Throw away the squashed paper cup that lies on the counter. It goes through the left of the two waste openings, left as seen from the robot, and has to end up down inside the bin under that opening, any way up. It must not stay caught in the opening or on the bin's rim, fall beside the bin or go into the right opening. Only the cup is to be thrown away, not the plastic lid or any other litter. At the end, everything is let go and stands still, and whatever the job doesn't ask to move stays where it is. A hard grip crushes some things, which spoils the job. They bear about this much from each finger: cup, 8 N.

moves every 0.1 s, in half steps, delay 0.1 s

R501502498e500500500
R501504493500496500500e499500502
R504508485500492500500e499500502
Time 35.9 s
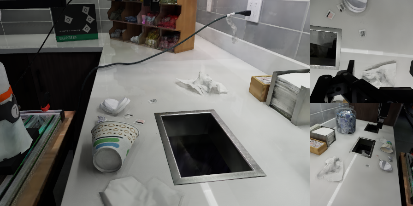C526 R497513425499600508476492597088e386429378

R506514474500488497500e497500503
R510520459500482497500e496500505
R511526448500478497500e495502506
R512530438498474496500e491502508
R512532430499470494500e490502510
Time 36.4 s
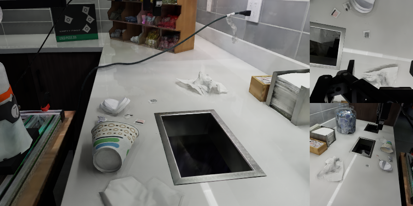C526 R498516421498600508468492594088e386429378

R509536425499466494500e487502510
R505540417499462494500e486502511
R501542413499460494500e483504512
R496542409498458493500e480504515
R491544406498456493500e477504515
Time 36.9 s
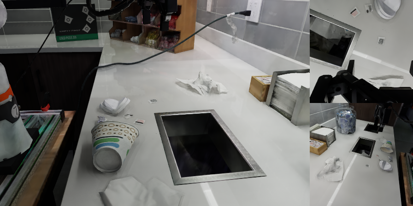C526 R500524407498600507448493585088e386429380

R487544402498452493500e476506517
R482544401498452493500e474506520
R478544400496450492500e472506521
R472544401496450492500e471506523
R467544404496450492500e470506525
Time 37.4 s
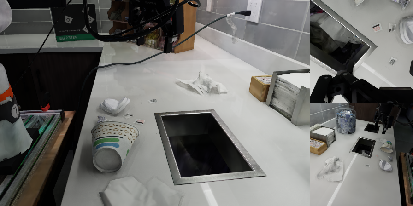C526 R498534389498600505426495567088e386429382

R461544405496450492500e471508526
R459542408496450492500e472508529
R456540411496450492500e473508530
R454538417497452495500e476508530
R453536421497454495500e478508531
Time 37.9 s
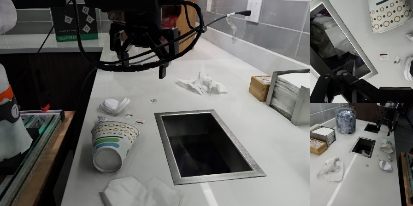C526 R492544371498600503409497541088e385429385

R453534428497456495500e478508531
R453532434497458495500e479508529
R454530440497460495500e479508529
R454526445497464495500e479508529
R458522450497466495500e480508531
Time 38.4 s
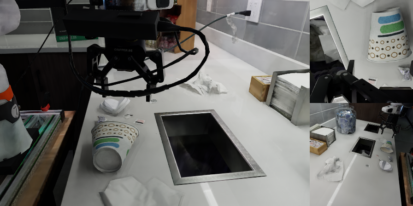C526 R484552358497600502401497516088e385430388

R461518456497470495500e479508529
R465512464497474495500e480508528
R471508472497478495500e481508526
R478504477497484495500e481508523
R484500485498488493500e482508522
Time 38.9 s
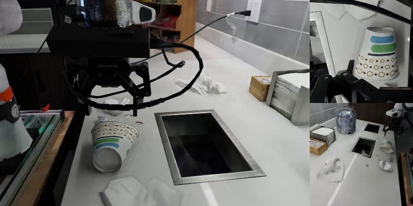C526 R478557351497600501400497499088e385430390

R490496490499492494500e482506519
R495492493499496494500
R498492496
R500490497
R500492497
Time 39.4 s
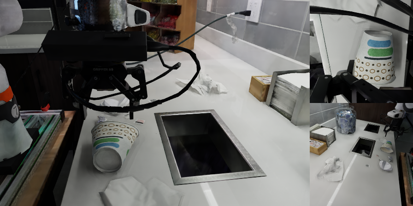C526 R476558350498600501400498495088e384430391

R497492497
R497494497
hold
hold
hold
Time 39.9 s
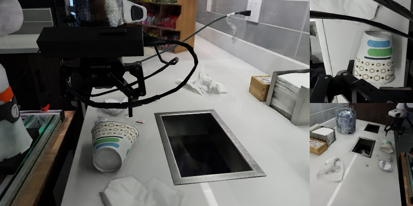C526 R476556349500600500400500495088e383431392

hold
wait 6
R501532493499506502494
R500560487500510500494
R499570486500512503495
R498584493502510504500
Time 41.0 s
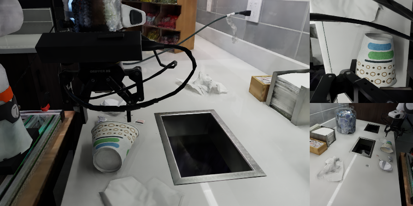C526 R476560348501600499400501496081e385430392

R500588500502508504500
R503580515500506503500
R503570525500506503500
R503550531
R504534534
